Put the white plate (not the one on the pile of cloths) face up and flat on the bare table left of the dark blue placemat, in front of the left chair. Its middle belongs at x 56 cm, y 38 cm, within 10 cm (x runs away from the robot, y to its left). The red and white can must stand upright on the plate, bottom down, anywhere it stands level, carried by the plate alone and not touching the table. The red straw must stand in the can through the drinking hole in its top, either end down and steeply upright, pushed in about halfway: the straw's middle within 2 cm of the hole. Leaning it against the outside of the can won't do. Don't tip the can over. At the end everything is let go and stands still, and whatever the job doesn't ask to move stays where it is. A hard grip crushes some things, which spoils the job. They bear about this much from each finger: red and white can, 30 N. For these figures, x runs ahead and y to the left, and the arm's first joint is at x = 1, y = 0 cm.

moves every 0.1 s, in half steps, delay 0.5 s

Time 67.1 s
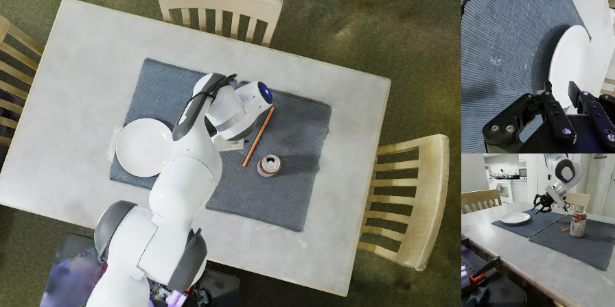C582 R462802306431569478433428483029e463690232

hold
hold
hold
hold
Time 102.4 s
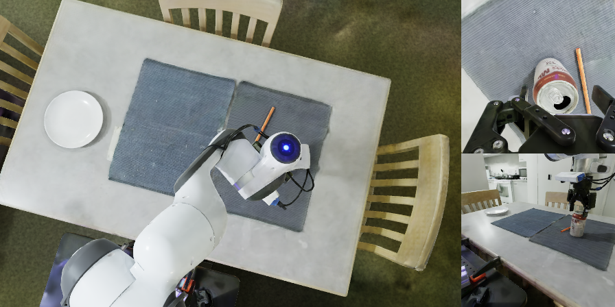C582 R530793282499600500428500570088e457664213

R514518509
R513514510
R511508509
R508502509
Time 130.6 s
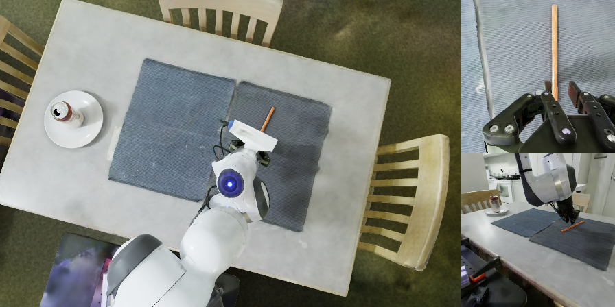C582 R522810301523588542589498455030e472674214

R508538528507500501500
R508534528507500501500e507540530
R507528527506498500500
R507526527
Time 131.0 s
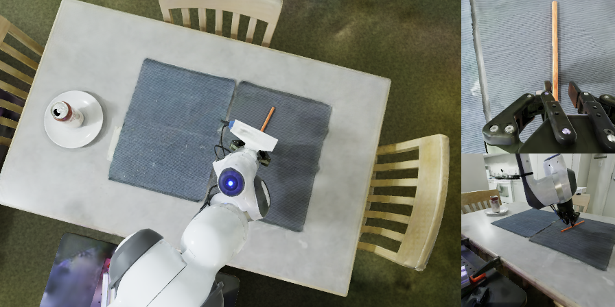C582 R522812301523588542589498455030e472676216

R508522526504496499500
R511522523504496499500
R508522520
R506520514
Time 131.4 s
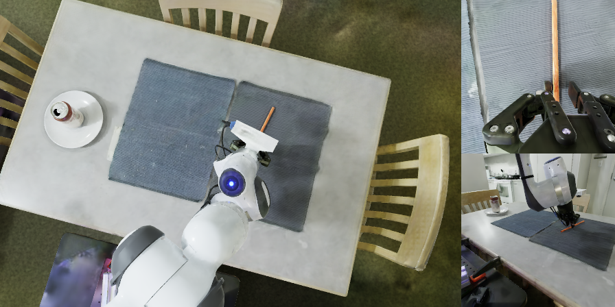C582 R522815302523588542589499454030e473678218

R503514509
R501504504
R497504497
R496504493
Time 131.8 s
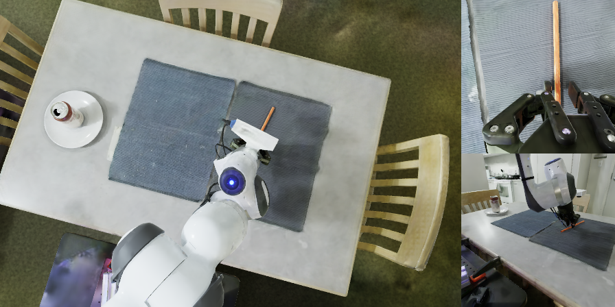C582 R523816304523587544589500454030e473680219

R496504493
R496504493
R496504493
R496504493
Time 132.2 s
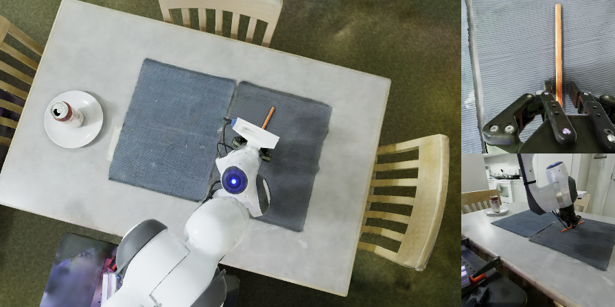C582 R524817306523586545590500456030e473682220

R496504493
R496504493
R496504493
R496498493
R496494493
R496494493499500501470
R496494493499500501470
R496494493499500501472
R493494493499500501487
R494494491499500501493
R494494491499500501493
R493494493499500501493
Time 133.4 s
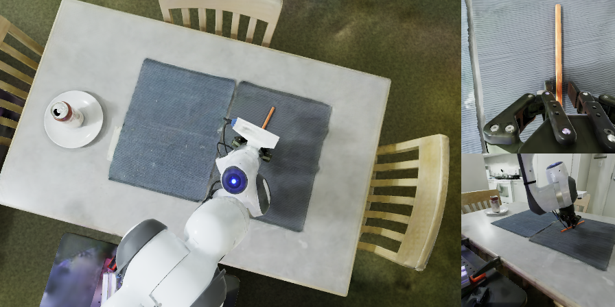C582 R524817306523586545590500455013e473682220

R493494493
R494494491
R494494491
R493494493
R493482493
R494470491
R494444491
R496418493
R500398492
R506384492
R509404489
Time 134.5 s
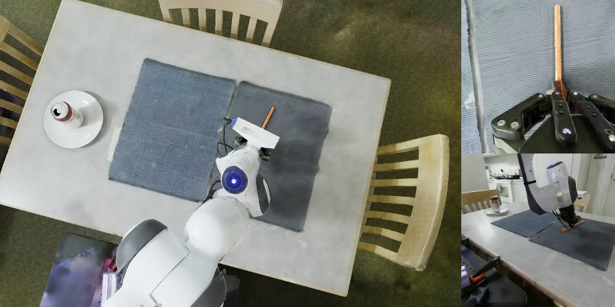C582 R524817306523586545589500455007e474682220

R507432487
R504456490
R503470494
R504472499
